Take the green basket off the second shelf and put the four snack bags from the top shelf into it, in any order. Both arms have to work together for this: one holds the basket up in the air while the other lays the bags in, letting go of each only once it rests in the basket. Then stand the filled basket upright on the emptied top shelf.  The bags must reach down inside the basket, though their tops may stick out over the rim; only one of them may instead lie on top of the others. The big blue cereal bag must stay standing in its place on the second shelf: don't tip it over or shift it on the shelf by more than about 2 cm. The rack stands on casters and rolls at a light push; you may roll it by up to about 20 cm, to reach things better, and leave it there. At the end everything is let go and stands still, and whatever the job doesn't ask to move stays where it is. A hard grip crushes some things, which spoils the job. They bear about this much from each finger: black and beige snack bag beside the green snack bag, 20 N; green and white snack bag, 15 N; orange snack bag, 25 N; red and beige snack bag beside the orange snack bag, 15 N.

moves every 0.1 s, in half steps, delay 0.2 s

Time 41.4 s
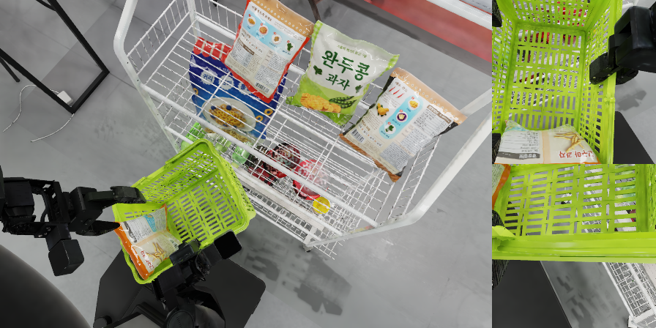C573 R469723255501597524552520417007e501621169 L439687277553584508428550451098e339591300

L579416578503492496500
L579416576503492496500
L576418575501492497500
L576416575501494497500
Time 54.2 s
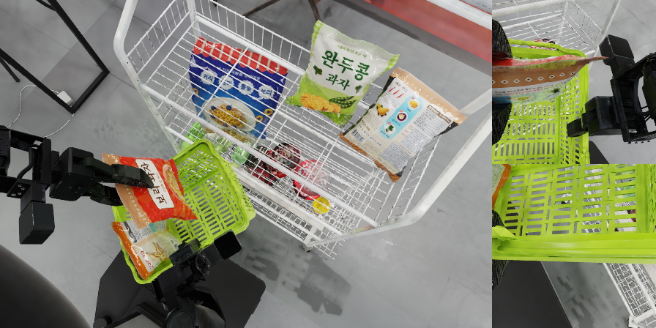C573 R469723255501597524552520417007e501621169 L446665279566575496430559460040e333573303

L478570471499502498500
L485562476
L488564481
L495568487
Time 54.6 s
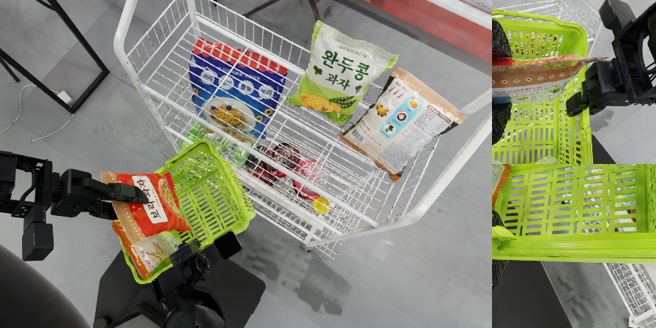C573 R469723255501597524552520417007e501621169 L442679274567574496431561461040e334579302

L494564489e511540487
L499564489e512542485
L501570493
L503560492
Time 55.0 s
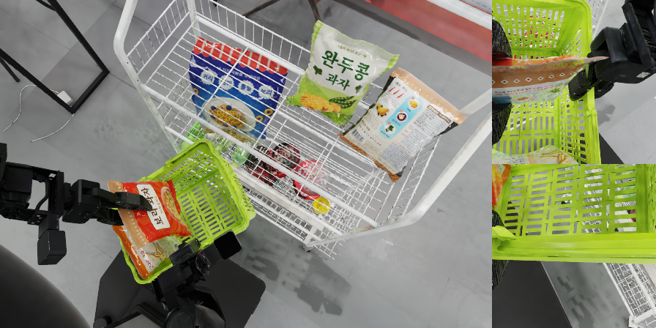C573 R469723255501597524552520417007e501621169 L441692273567574495431561462040e337586301

L507558492
L510560493
L508556494
L505530493
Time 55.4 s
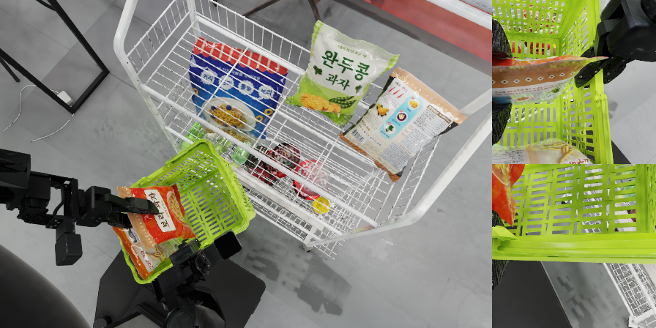C573 R469723255501597524552520417007e501621169 L442703273567574495431561462040e340593299

L503524494
L503528494
L503530494
L505522493
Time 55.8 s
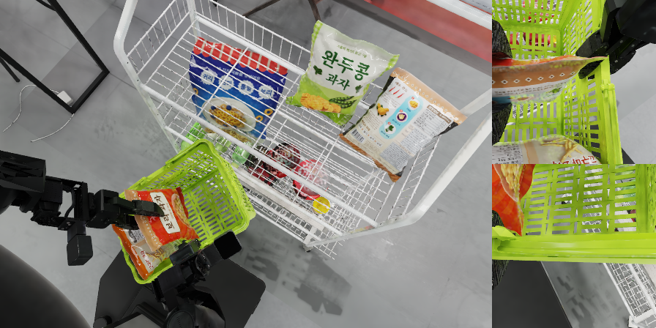C573 R469723255501597524552520417007e501621169 L443709273567574496430561462040e344598299

L503518494
L502514495
L502512495
L503512492
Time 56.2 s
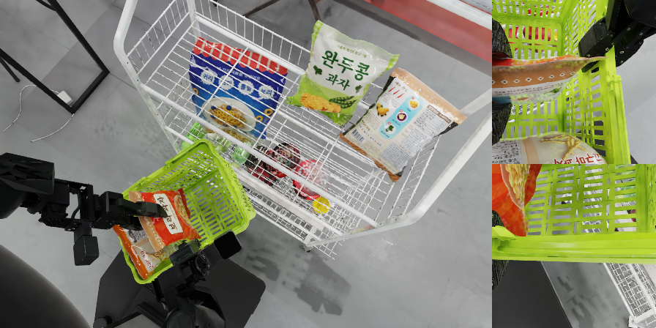C573 R469723255501597524552520417007e501621169 L444714273567574496430561462040e346601298

L503514492
L501512493
L500506496
L500502496
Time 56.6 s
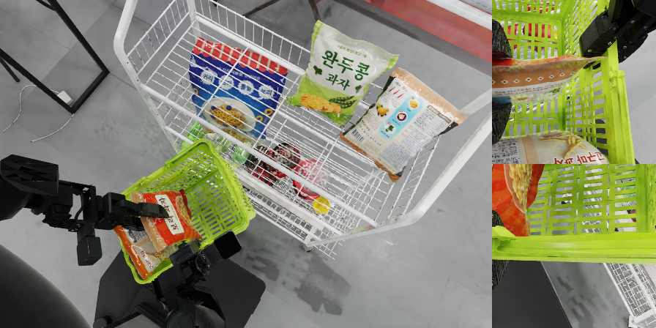C573 R469723255501597524552520417007e501621169 L444716272567574496430561462040e347602298

L502500495
L502500495
L500500496
L500500496
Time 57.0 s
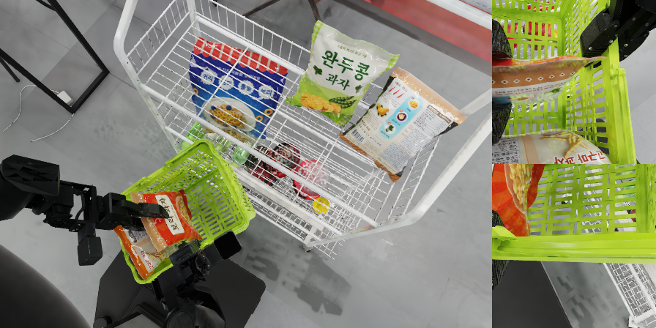C573 R469723255501597524552520417007e501621169 L444716272567574495431561461040e347602297

L500500496
hold
hold
hold
